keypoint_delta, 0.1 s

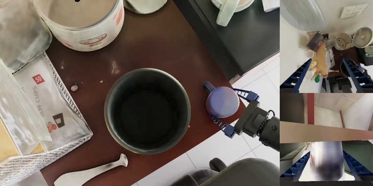R 263 1084 169, -76 35 55, -59 0 -81, 100. L -342 439 166, -21 83 52, 92 -1 39, 101. Camera 1126, 0 98 18, 100 0 0

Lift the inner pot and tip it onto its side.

R502502496503502503498501496
